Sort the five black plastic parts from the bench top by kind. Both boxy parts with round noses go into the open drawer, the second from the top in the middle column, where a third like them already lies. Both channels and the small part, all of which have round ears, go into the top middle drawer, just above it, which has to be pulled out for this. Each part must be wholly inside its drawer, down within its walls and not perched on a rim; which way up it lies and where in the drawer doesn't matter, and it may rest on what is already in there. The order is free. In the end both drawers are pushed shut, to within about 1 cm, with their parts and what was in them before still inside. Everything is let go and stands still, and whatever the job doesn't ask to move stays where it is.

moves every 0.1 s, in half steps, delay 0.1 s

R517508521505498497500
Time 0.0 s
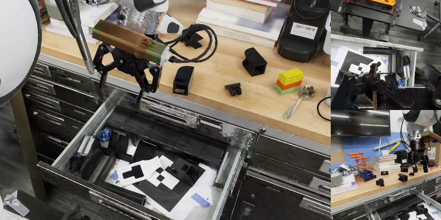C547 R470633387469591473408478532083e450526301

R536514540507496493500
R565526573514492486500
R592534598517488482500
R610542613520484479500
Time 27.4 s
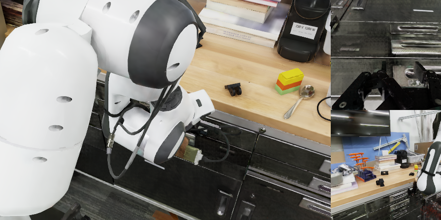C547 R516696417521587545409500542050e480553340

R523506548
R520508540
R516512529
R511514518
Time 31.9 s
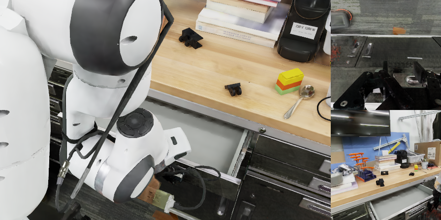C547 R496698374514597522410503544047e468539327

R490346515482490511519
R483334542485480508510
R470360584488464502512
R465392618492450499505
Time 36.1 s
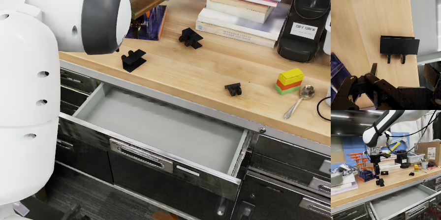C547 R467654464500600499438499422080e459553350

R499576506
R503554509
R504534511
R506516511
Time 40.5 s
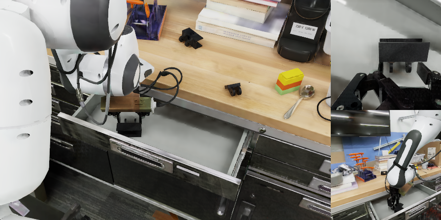C547 R469700428500600501400500501061e458551348

R501498496
R501498496
hold
hold
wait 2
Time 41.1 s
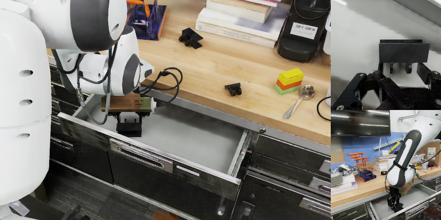C547 R469700427500600500400500501061e458551348

hold
R498468502
R497436504
R499386506502502500500
R499348506504506501500
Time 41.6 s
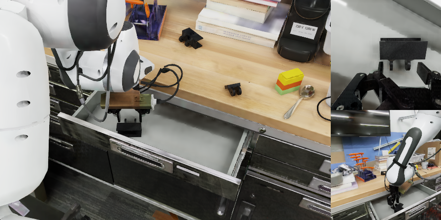C547 R470696428500600499400500501061e457549346

R504322503506516501512
R509312495506526503512
R525324510509538506517
R543340525511548506509
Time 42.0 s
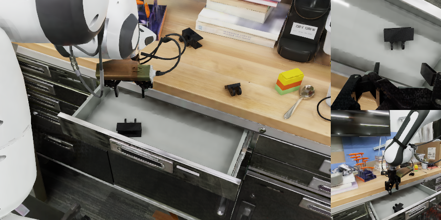C547 R472674431502600501400502507072e455540336

R569384566513556506510
R586424599513560506500
R597468629513562508500
R604500648511562508500
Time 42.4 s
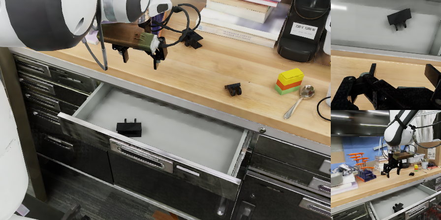C547 R482649439503600508407500536083e454536328

R606520663511560508500
R608528671511560508500
R606528671511558508500
R605524669513556508500
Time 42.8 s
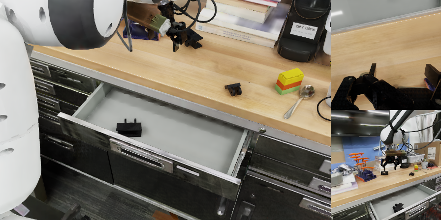C547 R498646458505599513423496564083e459545341

R588522646511546506500
R573522625509538506500
R545524586507524505500
R525522559505512505500
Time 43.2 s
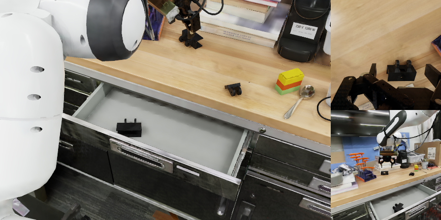C547 R511646476509598516440492580083e464559354

R512522536503506507500
R507518521503502507500
R506516515503502507500
R506518511503502507500
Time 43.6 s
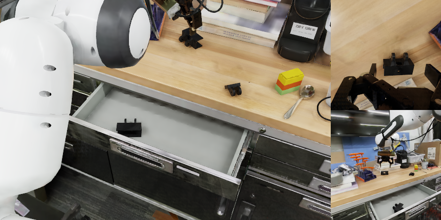C547 R513647480509598517443491582083e465566358

R505518507
R503514505
R499508504
R497502504
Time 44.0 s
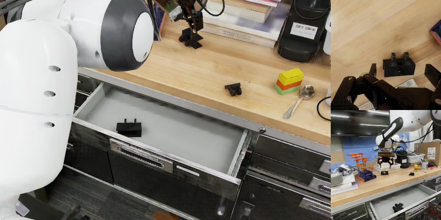C547 R514649481507598517445490583083e466567358

R496498501
R496496499
hold
hold
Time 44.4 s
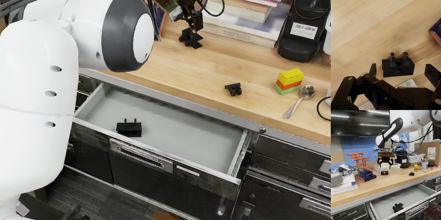C547 R514649482507598518444489582083e466568359

hold
hold
hold
hold
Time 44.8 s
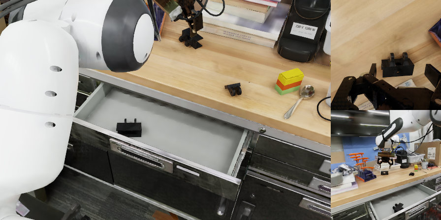C547 R513649482507598518444489582083e466568359

hold
R497518504
R494538511500502500500
R496562515
R499582520
R504584525
R508580528
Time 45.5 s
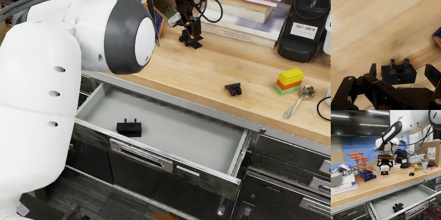C547 R512655482506598517443490582083e466570360

R508552526504504499500
R508528524504504499500
R509510522504504499500
R507502519504504499500
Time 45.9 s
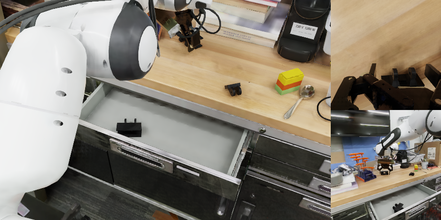C547 R512664483506599516443490582083e467575362

R505504517504504499460
R504508513502504498460
R504510511502504498460
R503510509502504498460
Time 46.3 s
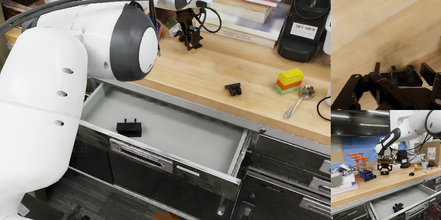C547 R513664484506598517444489582070e467576362

R503506507502504498460
R502502502500502498460
R500498500500500498460
R500496498500500498460
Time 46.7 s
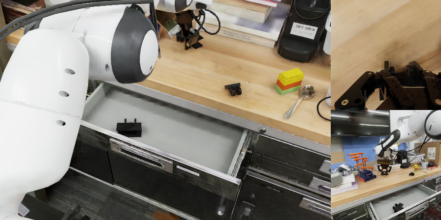C547 R513665485506598518445488583042e467578363

R500468498505500497460
R500442498511500496460
R495412481513500494490
R486392459515498492490
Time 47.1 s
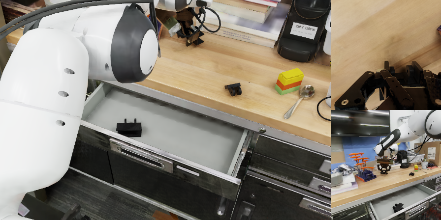C547 R514663488508597522445486582042e467577363

R470412406505498495490
R456440359495496495490
R444470317486494496490
R438486292485492496490
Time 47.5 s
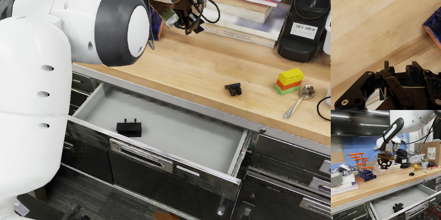C547 R512649483510595529445482581042e464562355

R434494279482490497490
R431494272482488497490
R431492272483488495490
R430490276485488496490
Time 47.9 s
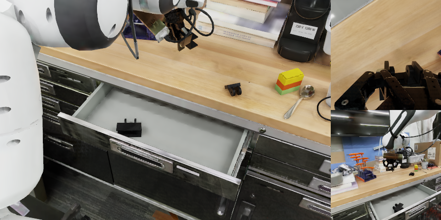C547 R506649462510597523444487581042e459546343

R430490280486488496490
R431490284486490496490
R435514297488492496490
R439536312490492496490
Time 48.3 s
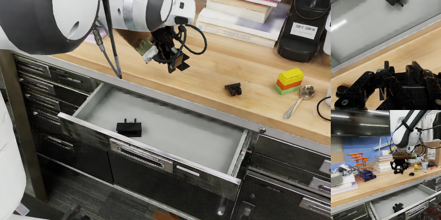C547 R498649433511598514440495580042e455533324

R455584353492492497490
R467622391494492497490
R481650430496494497490
R491666456498494498490
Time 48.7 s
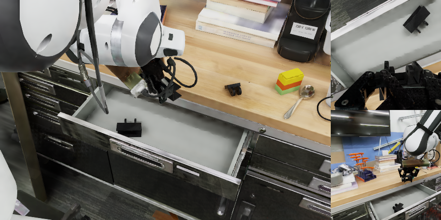C547 R492661414511599511438498578042e453530317

R500668472
R505664481
R504638485
R504612490
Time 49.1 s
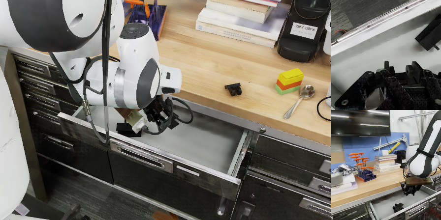C547 R491685410512599511437499577042e456537330

R502582498
R502564502
R499538504
R496520501
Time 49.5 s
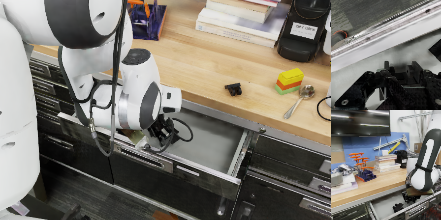C547 R492699409512599510436500577042e458544341

R494506501498498500519
R494500499500500502519
R492498499500500502519
R492498497498498502512
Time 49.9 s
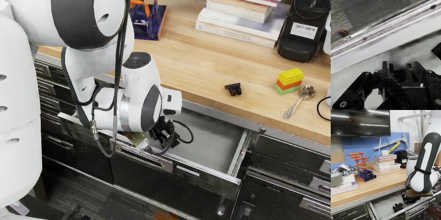C547 R492701409513599510436500577052e459546343

R493498495
R495498493
R497498493
R499498494
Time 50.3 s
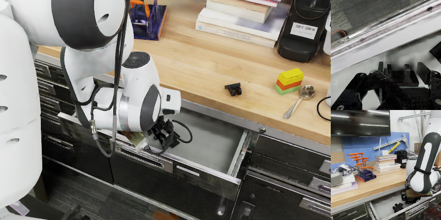C547 R492701410512599510436500577060e458546343

R499498494
R499496496
R499496496
R500496498
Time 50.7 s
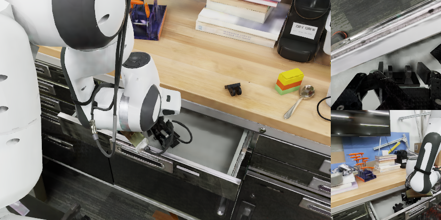C547 R492701409512599510436500577060e459546343

R500496498
R500496498
hold
hold
hold
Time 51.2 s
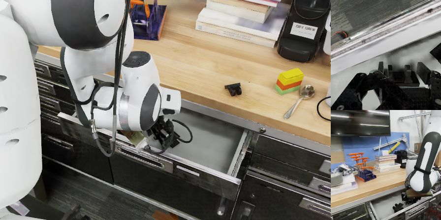C547 R492701409512599509436500577060e459546343

hold
R493474493502500502500
R488448486503500507500
R491404482505494509500
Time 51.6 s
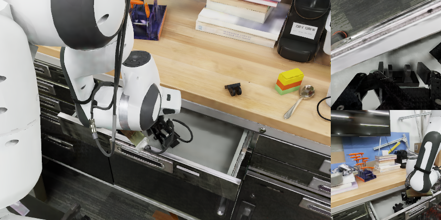C547 R492700409512599510436500577060e459546342

R496370477504490511500
R529354484501472508507
R558352493497458504507
R587364504494446499510
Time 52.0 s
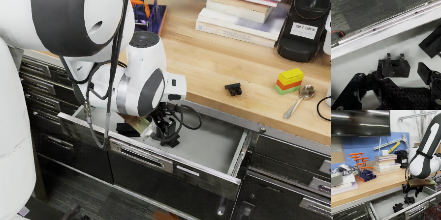C547 R492683408505599511429496571065e460537328

R601378516492440497506
R608394531492438497509
R610406544492436497505
R616424557492436497506
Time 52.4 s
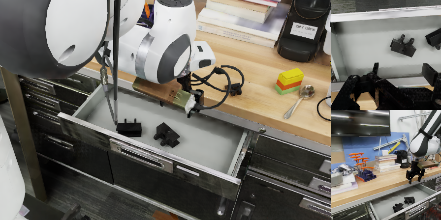C547 R507663407503600508411499546077e459531317

R621436564492436497500
R631456578490436498505
R638474587490436500500
R643496596490438500500
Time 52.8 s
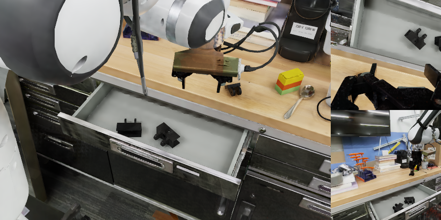C547 R523649413502600505401502513083e463533319

R644510600489440502500
R625520591491452503500
R609524580494462501500
R577526561496478499500
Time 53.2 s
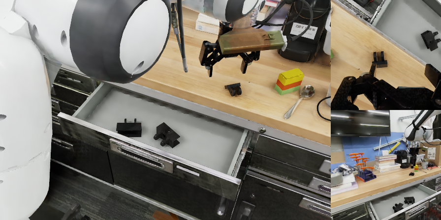C547 R539646422499600502402500482083e473541328

R552524543496488497500
R534522530496496497500
R525518520
R524518516
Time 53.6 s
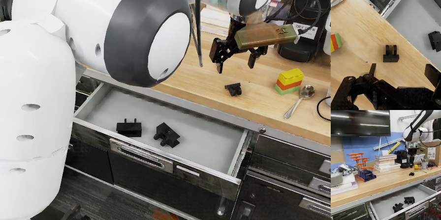C547 R544647427498600501403498475083e478546333

R524518512
R521518509
R517516505
R512508502
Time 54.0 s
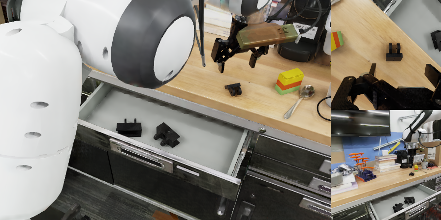C547 R546648429498600501403499474083e479548335

R506502499
R502496498
R500494498
R498496498
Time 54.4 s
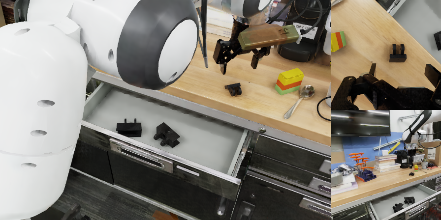C547 R548649429499600500403499474083e480549336

R497498495
R497498495
R497498495
R497498495
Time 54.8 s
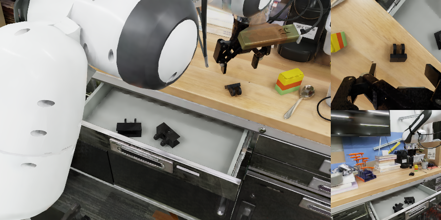C547 R548649429500600500403500475083e480549336

R497498495
R497498495
R491520494
R486540496
R488564496
R494580501502502498500
R499582504
R503580507
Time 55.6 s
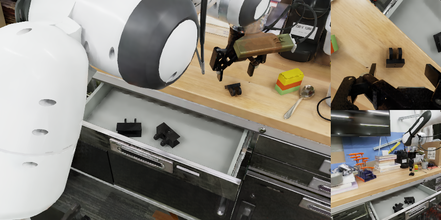C547 R546655428499600498403498475083e480550336

R505556509
R507534509
R506516511505500497460
R506508511505500497460
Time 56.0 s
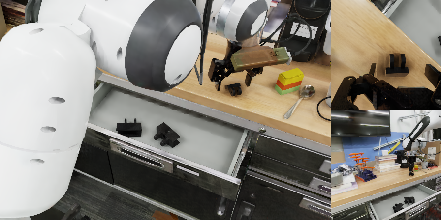C547 R545664427498600498403498476081e482552338

R505508509505500497460
R505508509503500496460
R503508507503500496460
R501508504502500498460
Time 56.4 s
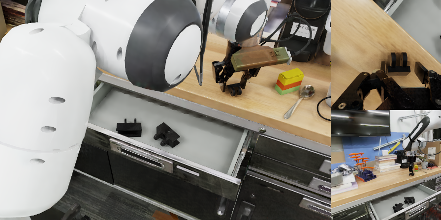C547 R546664428500600500403499476049e482553338

R502506502500500500460
R502506500500500500461
R498480498500500500461
R497452495500502500461
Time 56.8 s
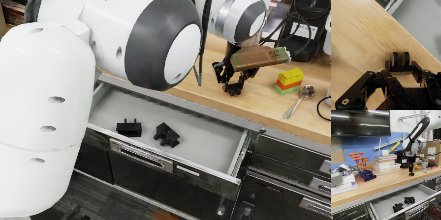C547 R546664429500600500403500476039e481552338

R476438472500506500490
R453426450500512500490
R417436412498518502490
R391452383498522502490
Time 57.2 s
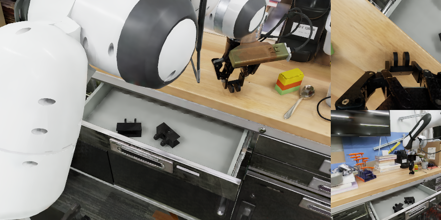C547 R544659427501600501402501480039e479549335

R375476367500526502490
R370494360500526502490
R386538379502524502490
R404572402502520500490
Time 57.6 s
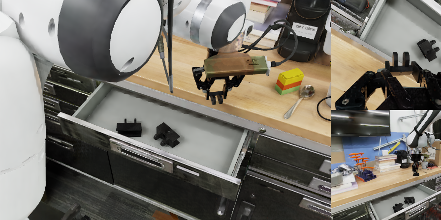C547 R529658411501600499400500492039e470538326

R433610435504514501490
R457634463502508500490
R476642484502506502490
R488644498
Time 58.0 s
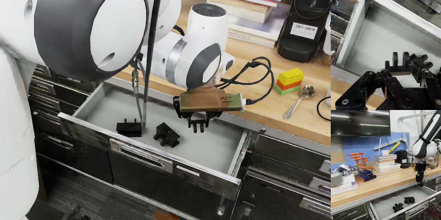C547 R519675401501600500400501498039e468537324

R497622508
R500598512
R504572515
R507556519
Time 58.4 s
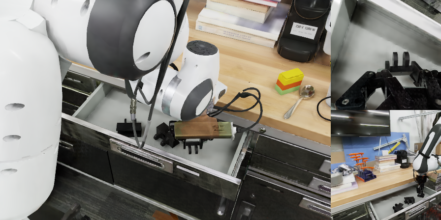C547 R517693398500600499400500499039e474543332

R509530522
R511514522
R509502520502502500521
R509496520502502500521
